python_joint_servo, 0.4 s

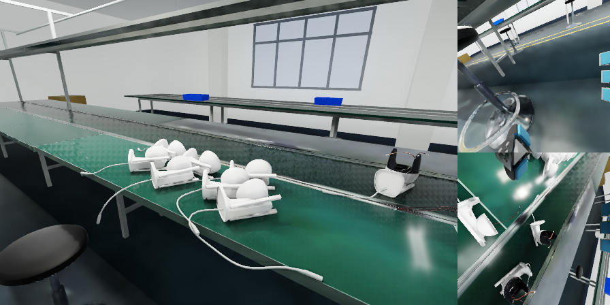R joints 74 27 120 89 20 -2 -84, 501 -538 313, 29 13 -95, -90 39 -22, 142, tips -102 -33 150, -165 -201 126, -134 -218 125, -106 -237 122. L joints -79 -76 -125 85 -69 -107 -2, 458 447 -450, 87 31 -38, 31 -95 -7, 144, tips -105 35 147, -157 204 127, -127 221 126, -95 235 127. Torso joints 210. Base. Head 0 19. Camera 112 2 340, 95 -1 -31, 0 -100 1
right.servo_j([1.296, 0.472, 2.102, 1.560, 0.345, -0.034, -1.462])
right.gripper.move(0.142)
right.move_thumb(-0.102, -0.033, 0.150)
right.move_index(-0.165, -0.201, 0.126)
right.move_middle(-0.134, -0.218, 0.125)
right.move_ring(-0.106, -0.237, 0.122)
left.servo_j([-1.379, -1.323, -2.187, 1.481, -1.209, -1.859, -0.035])
left.gripper.move(0.144)
left.move_thumb(-0.105, 0.035, 0.147)
left.move_index(-0.157, 0.204, 0.127)
left.move_middle(-0.127, 0.221, 0.126)
left.move_ring(-0.095, 0.235, 0.127)
torso.move(0.210)
base.move(0.000, 0.000, 0.000)
head.move(0.000, 0.331)

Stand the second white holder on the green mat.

right.move_thumb(-0.102, -0.034, 0.149)
right.move_middle(-0.135, -0.219, 0.125)
right.move_ring(-0.105, -0.237, 0.123)
left.move_index(-0.157, 0.205, 0.127)
base.move(0.005, 0.002, 0.015)
